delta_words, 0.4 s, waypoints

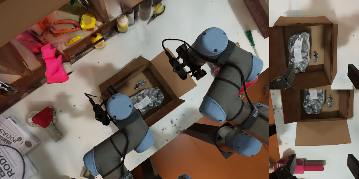R 213 859 198, 0 100 0, -56 0 83, 84. L -67 920 58, -8 99 11, -56 -14 82, 87. Camera 1373, 0 99 12, 100 0 0

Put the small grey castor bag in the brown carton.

done
